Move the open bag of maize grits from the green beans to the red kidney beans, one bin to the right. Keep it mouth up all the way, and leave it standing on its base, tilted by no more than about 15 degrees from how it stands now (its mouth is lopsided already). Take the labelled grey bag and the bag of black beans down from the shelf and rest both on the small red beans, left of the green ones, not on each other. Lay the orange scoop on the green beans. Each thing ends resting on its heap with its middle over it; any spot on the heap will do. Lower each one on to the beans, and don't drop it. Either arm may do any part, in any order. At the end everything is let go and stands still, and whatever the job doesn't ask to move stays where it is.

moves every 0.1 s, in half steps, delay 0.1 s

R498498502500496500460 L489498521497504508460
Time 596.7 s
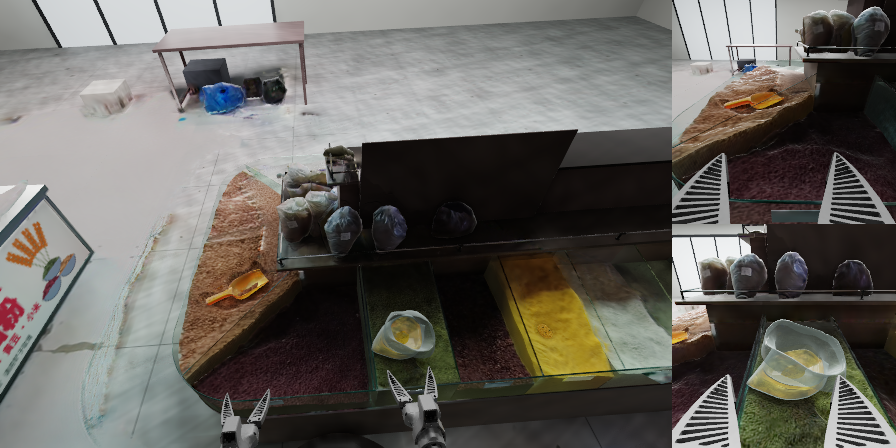C546 R547779356494534594600501506119e539735194 L420789343492540591600500509119e428731185

R498498506498494500460 L475496543493508518460
R495498510498490500460 L468488560492510524460
R493494510498488500480 L468484566494512526474
R493494510498488498488 L468482568494512526482
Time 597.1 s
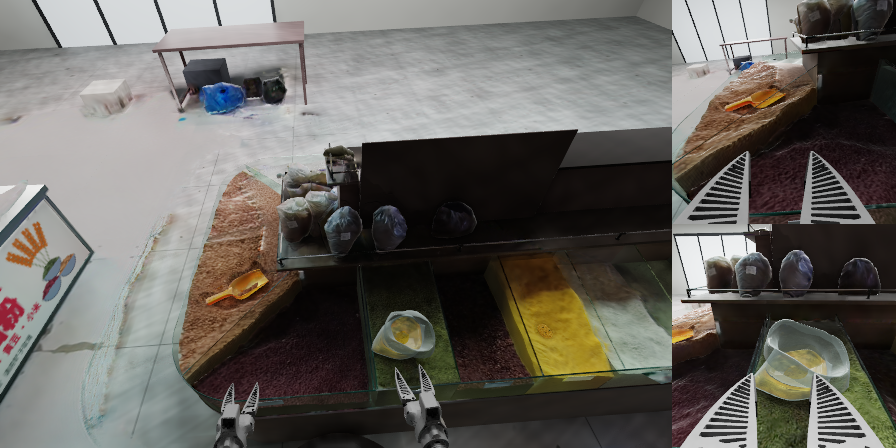C546 R547779356489535593599501511061e541738195 L415790350492544589599512503060e421742191

R493494512498488498500 L467482570494512526500
R493494514498486500500 L465482570494514528500
R493494514498486500500 L464482568492514528500
R495494514498488498500e545534523 L462486568492512530500
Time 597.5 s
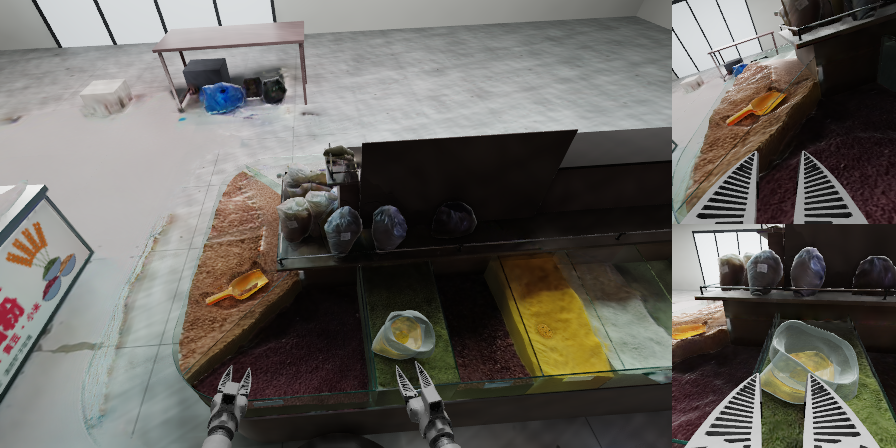C546 R547778358481537591598501520054e546744198 L408788362492548587595529493048e406756209

R493494512496488498500e549532523 L462486568492512530500
R493494512496488498500 L464488568492512530500
R493494514496488498500 L462486568492512530500
R495496514496488496500 L462486566492512530500
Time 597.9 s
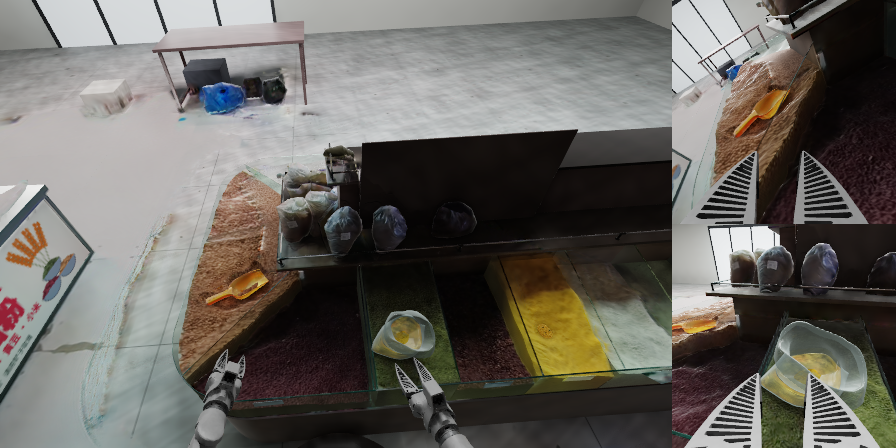C546 R546778360475540588596500528054e554750203 L401787375489552585587546483048e388758229

R495496514496488496500 L460486566492512530500
R495496514496488496500 L460486566490512529500
R495496516496488496500e555524542 L458486565490512529500
R497498516496488496500e559520544 L456484565492512530500
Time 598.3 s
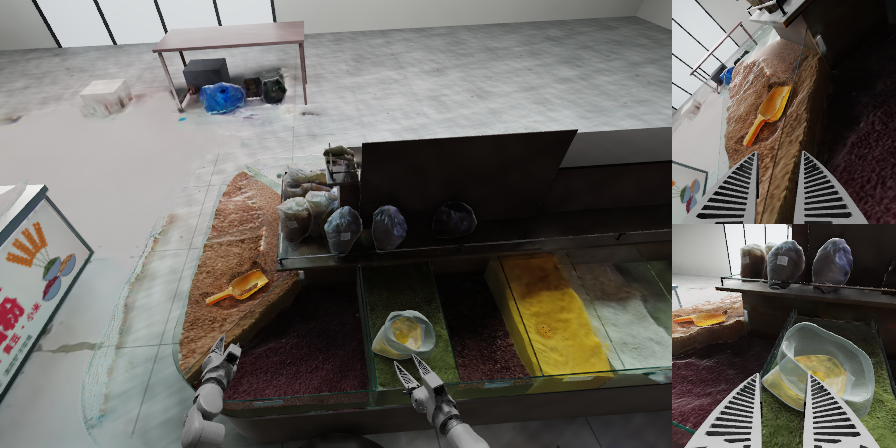C546 R545777363469543585594498535054e562757211 L394786387486556582575560472048e374750248

R499500514494490494500 L458486563492512528500
R499500514494490494500 L462488566492512528500
R497498514494490494500 L462488568492510526500
R499498516494490494500 L460488568494510524500
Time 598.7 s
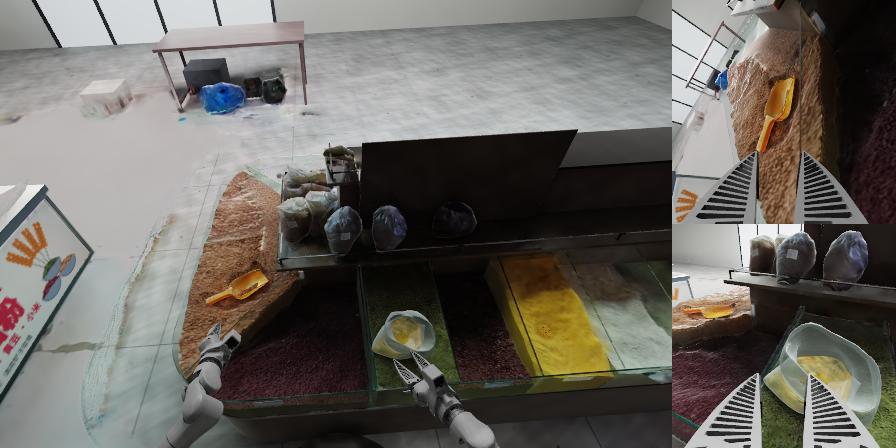C546 R545777365465547581591496542054e572761220 L387786398482559579560570461048e367737263

R501498516495490492500 L457486569494510524500
R503498516495490492500e555500552 L460494568495508522500
R501500514495492492500e555494550 L457488573499506522500
R505502516495494490500 L459490574501506518500
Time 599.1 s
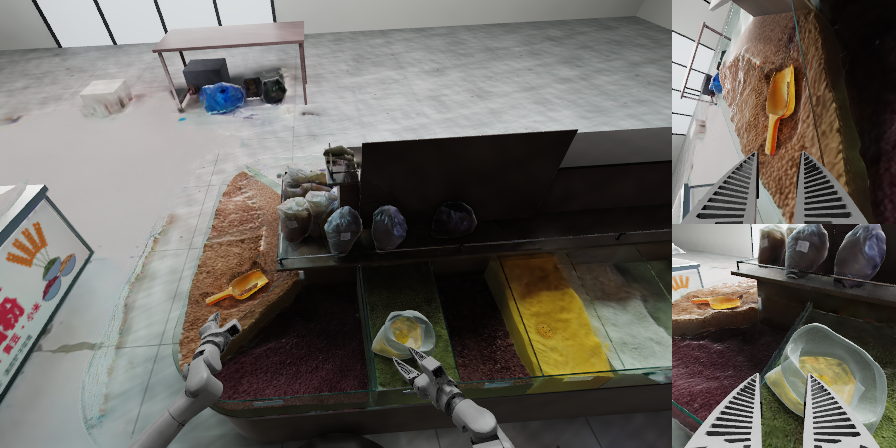C546 R545777368461552576587494548054e582763231 L381789410479561577546575453048e365728275

R505500516495492490500 L463494572499506516500
R507500516495494490500 L466504568499506512500
R505500516495494492500 L470506568499504510500
R503500516495494492500e551474547 L474518564499504508500
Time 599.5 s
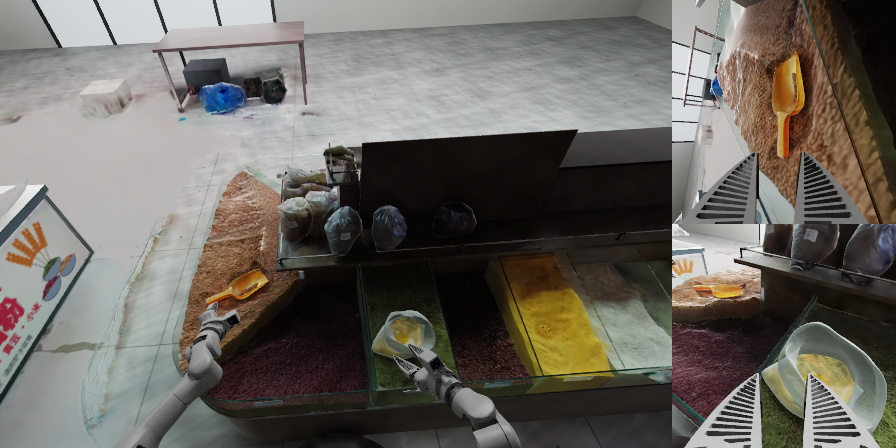C546 R545778371462558572585491552054e590762241 L374792422476560576535578449048e366726285

R503502514495494490500e555466546 L480524563500504506500
R509502515495494488500 L480530559
R507502514495494490500 L484536557502502504500
R507500516495494490500 L487538553
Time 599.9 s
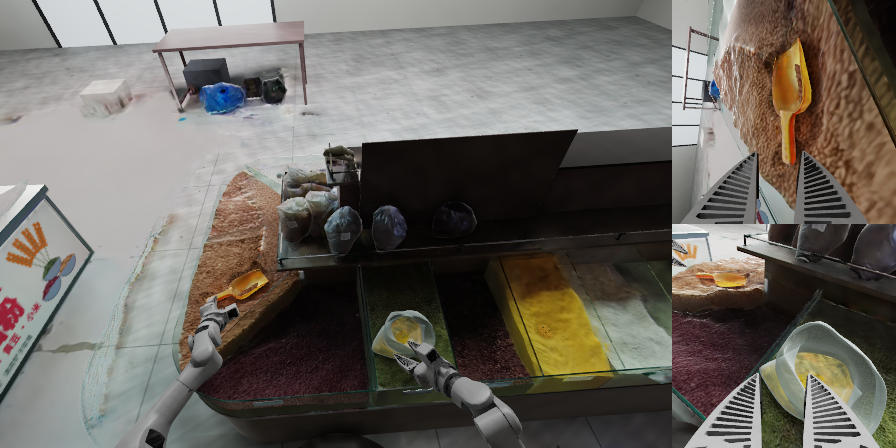C546 R546778373462563568582488557054e599757250 L369799433475560576531579447048e370730293

R503502514493494490500e545454547 L489544551
R503502516493494490500e547446545 L487544551
R507502516495494488500 L489544549
R503500512499496492500 L496524532
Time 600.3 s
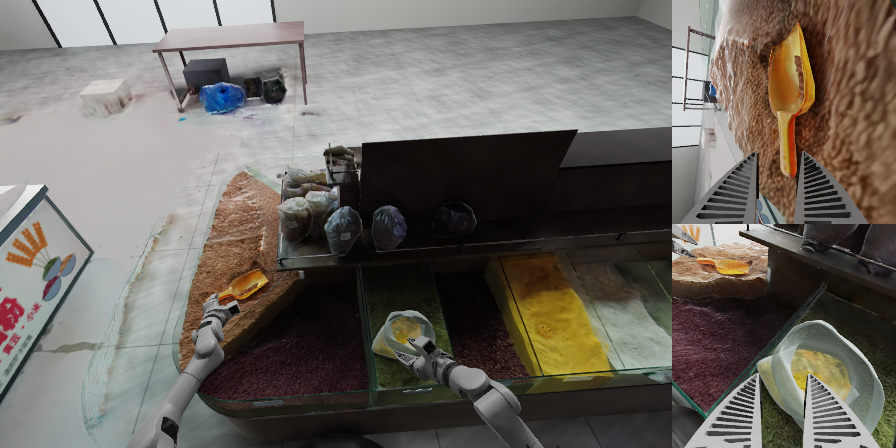C546 R546779376464569563578486560054e606750259 L365809443474560576530580448048e375734300

R503500508498498494500e523462512 L498520528
R504502506496498496500e527454510 L494524530
R504502506496498496500 L496526528
R502502504 L499516522
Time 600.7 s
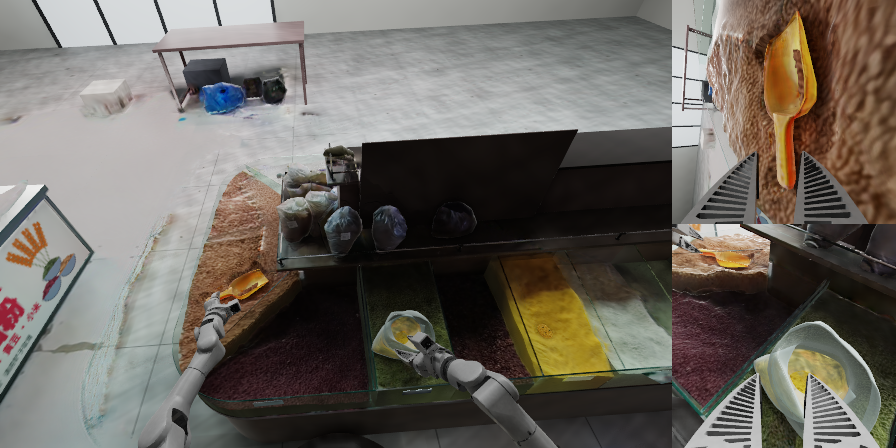C546 R547779377465571561577484562054e610744263 L364814448474560576530580448048e379736305

R502500506500498496500e516466503 L499512518
Re518462499 L499512516
R500504500 L499510516
L499508514
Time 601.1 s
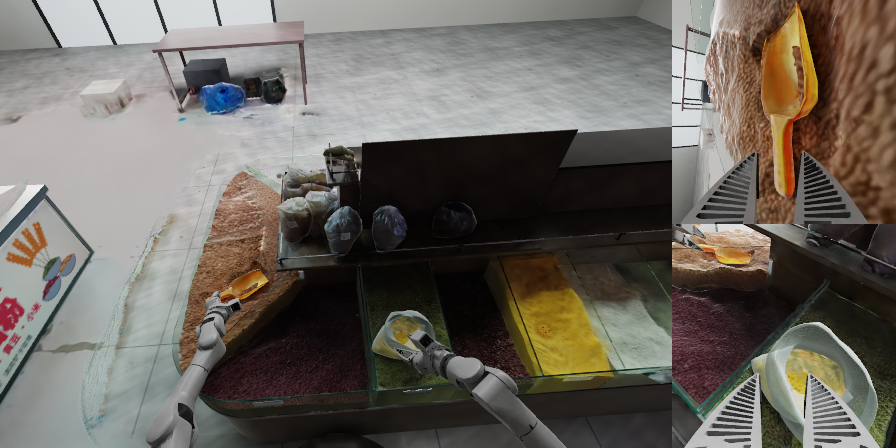C546 R547779378466572560576483563054e613738264 L363818451474559576530580448048e382736309

R500498504498500500500 L499504512
R500498504e510474507 L499506510
R502498506500500498500e510474503 L499506510
R498506498 L501506510
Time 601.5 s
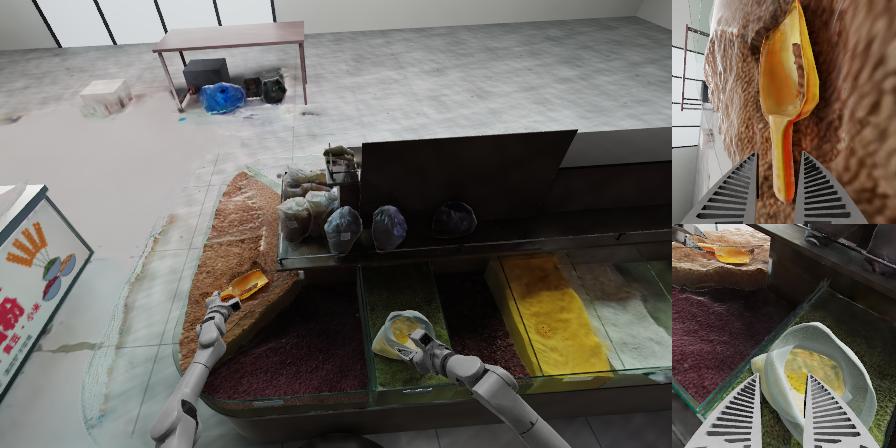C546 R547779378467573560576483563054e614736264 L362819453474559576530580448048e384737311

L501502508
R500496502 L502500504
R500496504
hold
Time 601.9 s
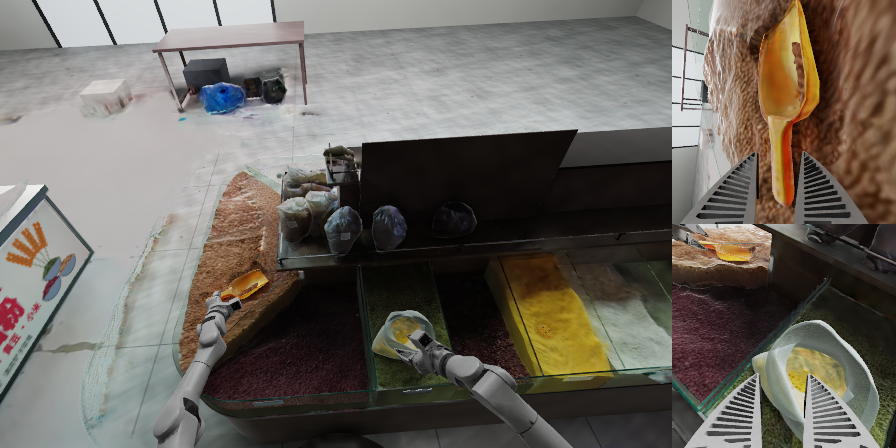C546 R547780378467573559575483563054e614735264 L362820453475559576530580448048e385737312

hold
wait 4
R493514514 L497512518498498500495
R484530525500498498500 L494524534498498498495
R478540533 L500518536
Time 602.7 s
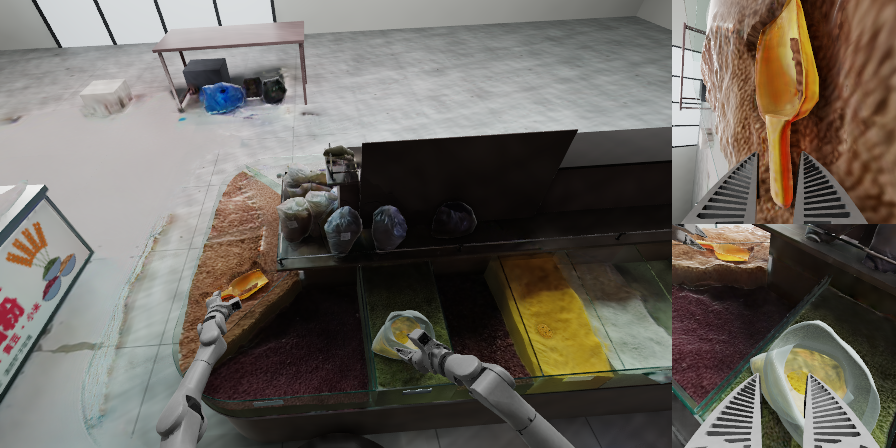C546 R546782380467573559575483563054e614734265 L361822455474560576530579447045e387736315

R479538539 L500510528
R482532537 L499508522
R482528533 L499508520
R489516521500498500460e499502522 L503504514502500500460
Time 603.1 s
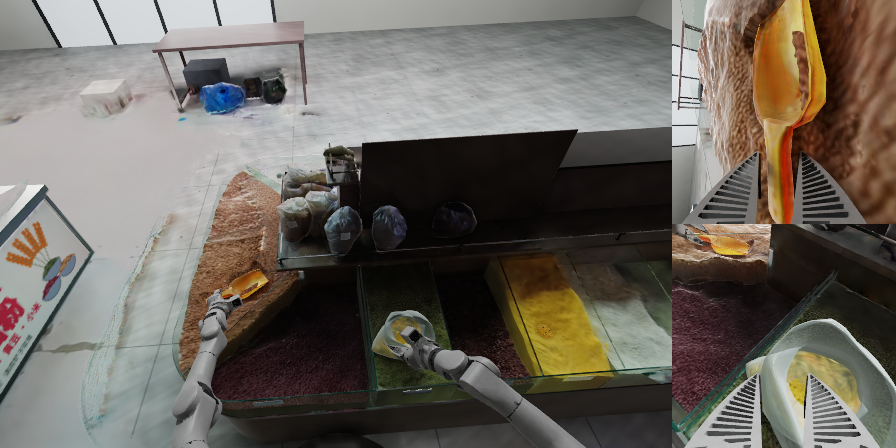C546 R542790386467574559575483564054e615730271 L360826460474560576531579447043e395734323

R497502510500498500460e497512510 L505498508502500500460
R503490508502500500465 L502498502500500500469
R502496502500500500483 L500498502500500500469
R502498502500500498484 L500500500500500500469
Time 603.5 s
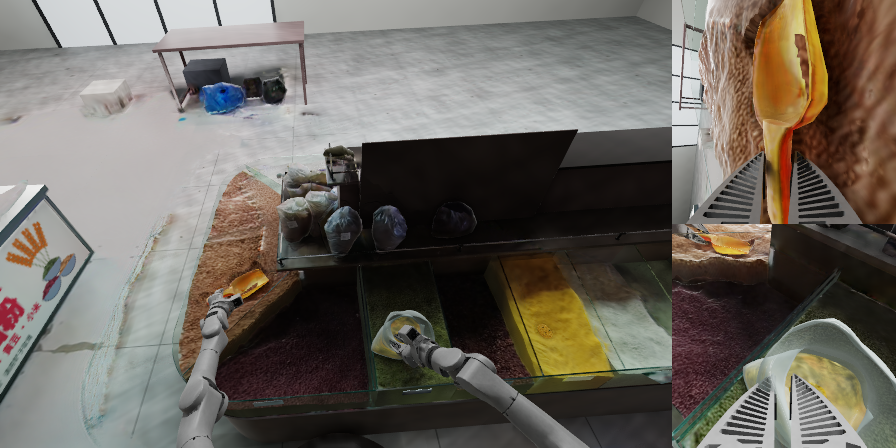C546 R541791388466574558575483564017e615731273 L361826461474560576531580448032e398732325

R500498502502500498484
R500476500 L500476494
R500452498 L499452488
R500432502 L491436481
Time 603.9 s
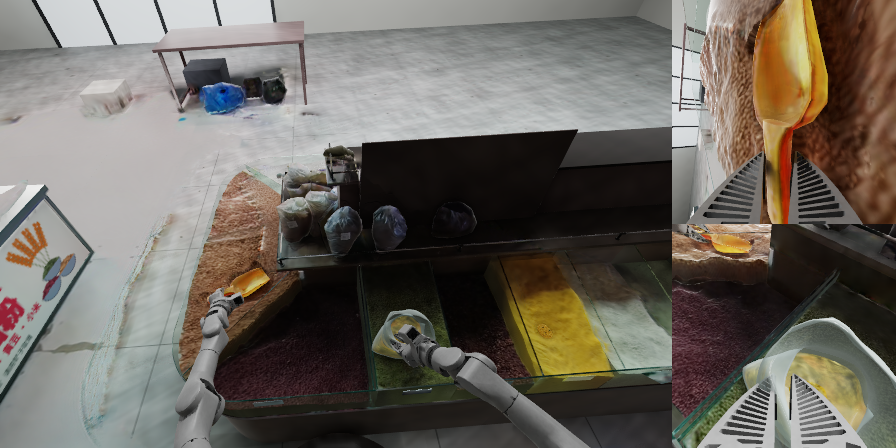C546 R541788388467574559575483564017e615730274 L362822461475560576531580448032e395733323

R500430502e498496528 L489436477
R502432504e498494530 L491434479
R501432508 L493434480
R502458506 L495438484
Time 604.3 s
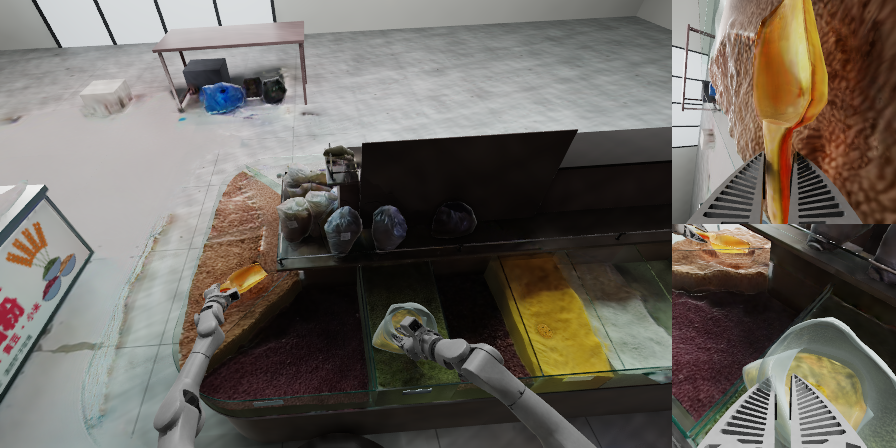C546 R541776387466574558574483565017e615729278 L362809458475560576531580448032e384732314

R504482506 L495450486
R502496502 L495460488
R502496502 L495472492
R502496502 L494478494
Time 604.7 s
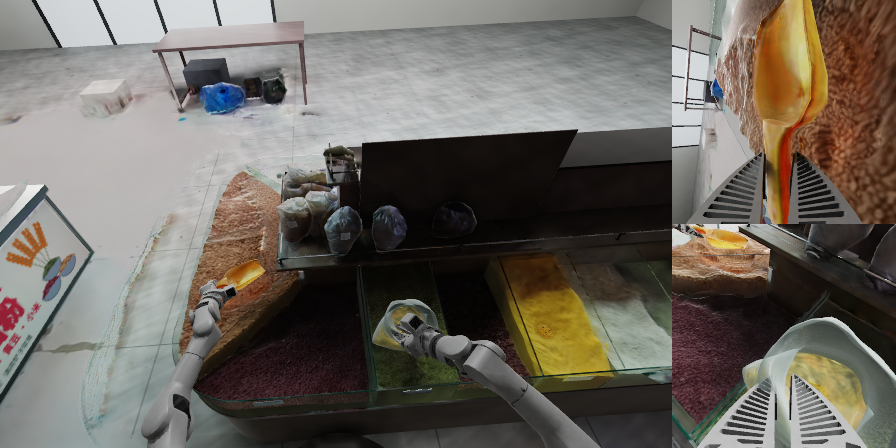C546 R541773388466574559574483565016e615728279 L362800456474560576530580448032e380730311

R502496502 L496480494
R502496502 L496480496
L498484496
L498486496
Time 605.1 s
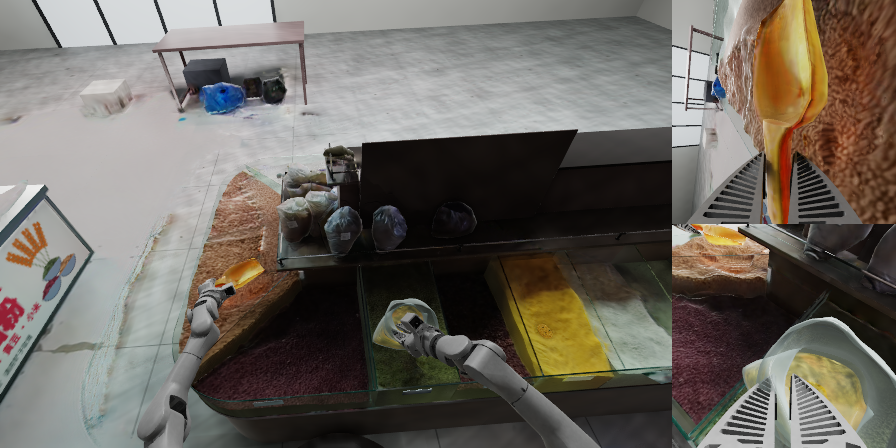C546 R541772388467574559575482564016e615728280 L362797455474560576530580448031e379729309

Re498510506 L496486498
Re498510506 L496488496
L496486496
L498488498
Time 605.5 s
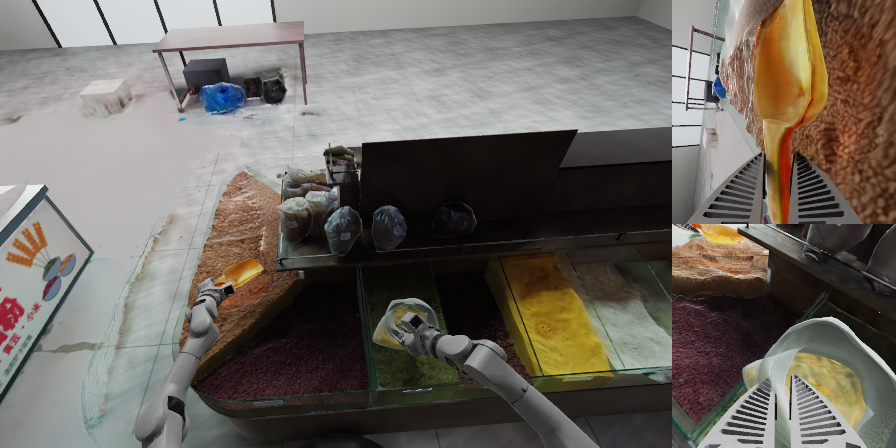C546 R542772388467574559575482564016e615729280 L362794454474560576530580448031e378729309

L498496498
L498498500
L496498500
L496498500
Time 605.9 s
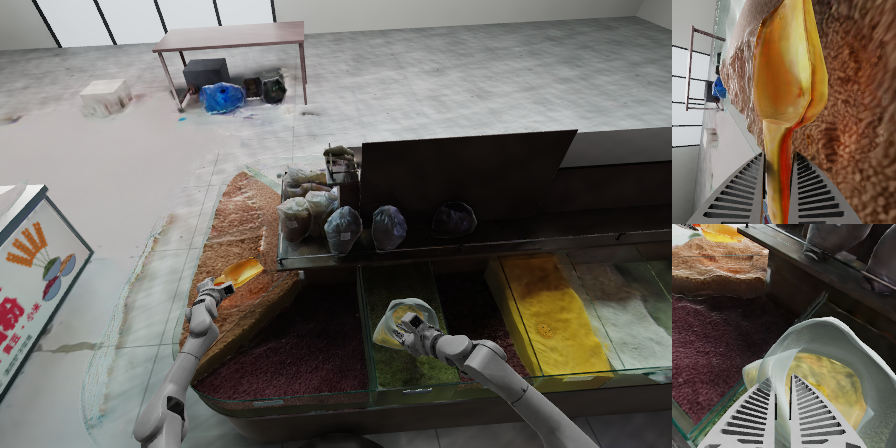C546 R542772388467574559575482564016e615729280 L362794454474560576530580448031e378728309

hold
hold
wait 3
R518500505498502500490 L515492479500514500490
R533500512500506500490 L531482460500528500490
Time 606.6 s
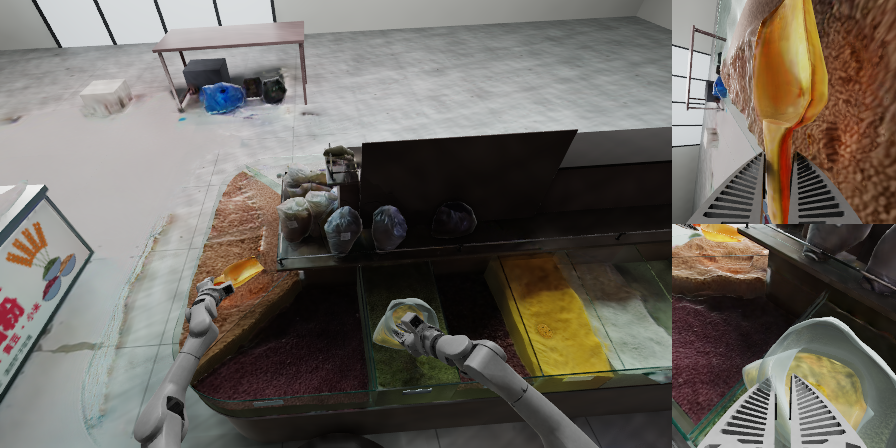C546 R542772388467574559575482564016e615729280 L362793454475559577530580448031e376728307

R549498519500510500490 L541484449500536500490
R551500517500510502490 L546488445500536500490
R553500517500510500490 L551488447500536502490
R553502517500512500490 L557490452500534502490
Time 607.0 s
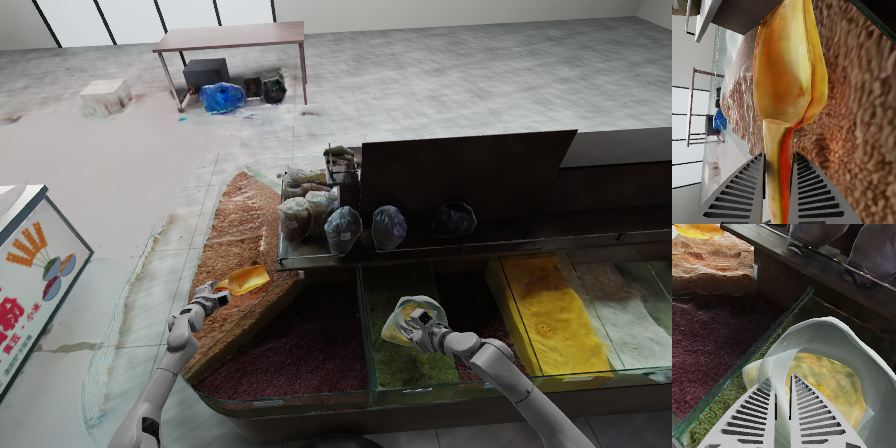C546 R551772392470574561578482560016e614731279 L370788445494559581517580443031e368724294

R553500517500512500490 L563490458500530500490
R553500517500510502490 L566492464500528500490
R553500517500510502490 L572494473502524500490
R553500515498512500490e505490490 L576494479502522498490
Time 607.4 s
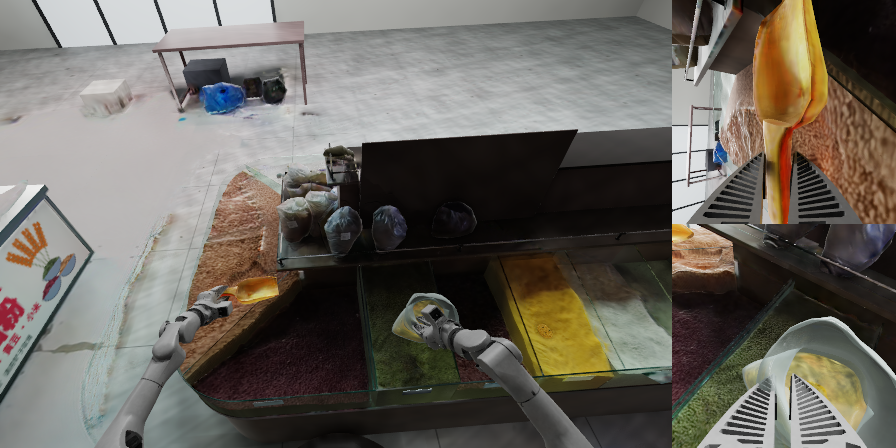C546 R561772395475573563582482554016e614732277 L381785438510558581505581441031e365719287

R553500517498510500490e505486492 L579496485500518498490
R551502517500510500490 L579496491502514498490e504526498
R551498519502510502490 L580498499502510498490e508536503
R551494519502510502490 L584514497500508498490
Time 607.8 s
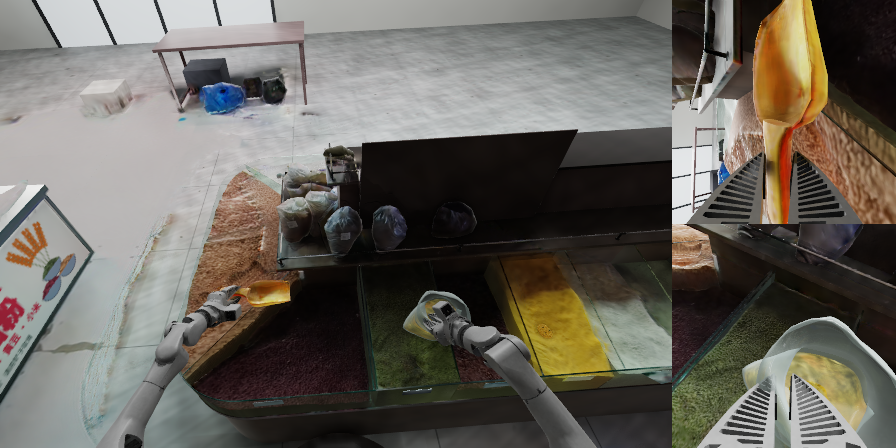C546 R571773398479574564586482548016e615731276 L395783436519557580498582443031e365720286

R551496521502510500490 L584508501502508498490
R551496521500510500490 L582502503502508498490
R551494521500510500490 L582498505502508498490
R551494521502510500490 L582496505502508498490
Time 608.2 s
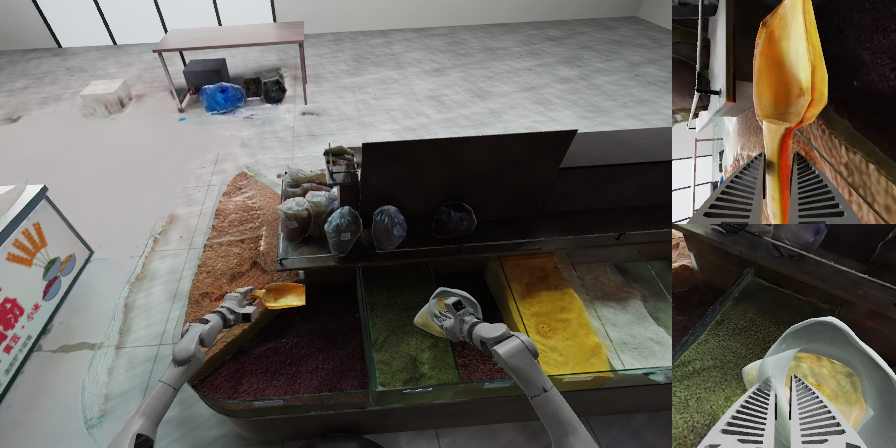C546 R582773401484574565589483542016e615731276 L410785436523556580496582443031e367726288

R549494521502510502490 L582496505504508498490
R549496521502510502490 L582496507504506498490
R551496523502510500490 L582496507502506498490
R549494523502510500490e504484504 L582494505502508498490
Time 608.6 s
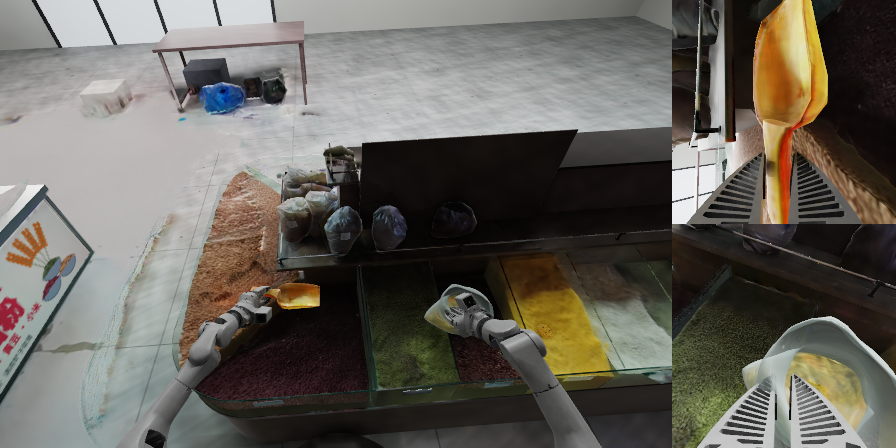C546 R592773405489574566592483535016e615730277 L424786437526555579493583445031e369730292

R549494521502510500490 L582494507504508498490e523532523
R551496519500510500490 L582496505504508498490e527534524
R553496521500510500490 L586498503502508498490
R551496521502510500490 L584500503502508498490
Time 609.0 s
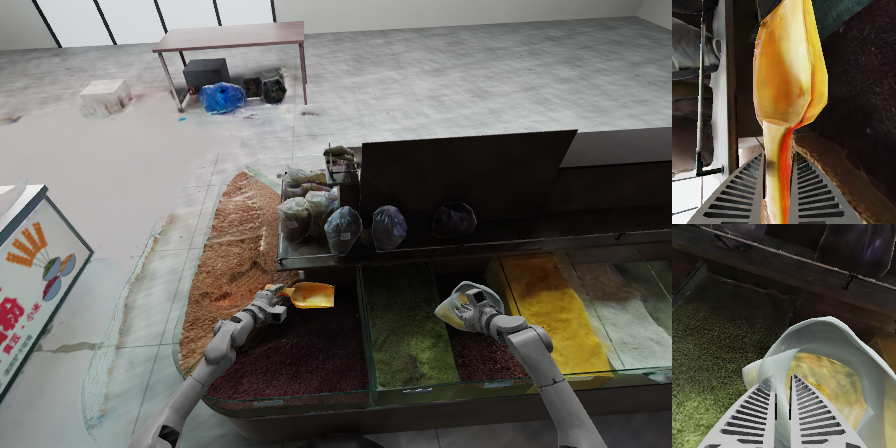C546 R602773408494574566594483529016e615728278 L439786438530553579491584447031e374736297

R549496523502510500490 L582492505502508498490
R549502523502510500490 L582494505502508498490
R549506523502510500490e497506512 L582492507504506498490
R545510523502510500490e497510512 L580494507504506498490
